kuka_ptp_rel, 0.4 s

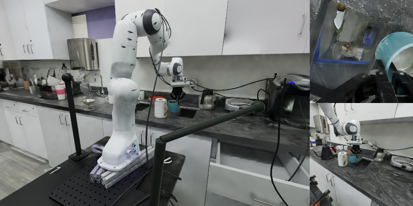R joints -37 8 23 -129 -6 138 -33, 528 -135 94, 3 -5 -100, -38 92 -6, 9. Camera -553 -419 389, 88 39 -26, 41 -91 0

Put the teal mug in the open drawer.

PTP_REL {A1 -2.61, A2 -0.09, A3 -2.31, A4 0.00, A5 0.36, A6 -0.27, A7 -3.94}
GRIP(0.1)
